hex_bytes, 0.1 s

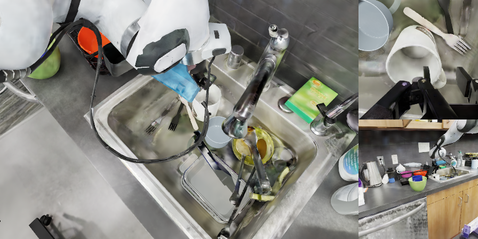R 45 553 398, 13 98 13, -77 2 64, 40. Camera 560, 0 89 45, 100 0 0

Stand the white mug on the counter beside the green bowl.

8028038478008008008AB
